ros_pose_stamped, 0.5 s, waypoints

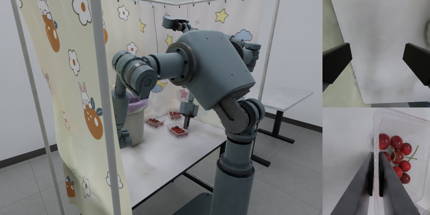R 318 -233 47, -18 40 -90, 16 91 37, 6. L 449 410 139, -1 -1 -100, 0 -100 1, 88. Camera -549 720 665, 72 -60 -34, -64 -77 0
right_pose: {position: {x: 0.3179, y: -0.2330, z: 0.0470}, orientation: {x: -0.061, y: -0.972, z: -0.199, w: 0.107}}
right_gripper: {position: 0.0061}
left_pose: {position: {x: 0.4486, y: 0.4096, z: 0.1393}, orientation: {x: 1.000, y: 0.001, z: -0.006, w: 0.004}}
left_gripper: {position: 0.0876}

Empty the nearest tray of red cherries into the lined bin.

right_pose: {position: {x: 0.3185, y: -0.2338, z: 0.0610}, orientation: {x: -0.065, y: -0.972, z: -0.199, w: 0.106}}
right_gripper: {position: 0.0023}
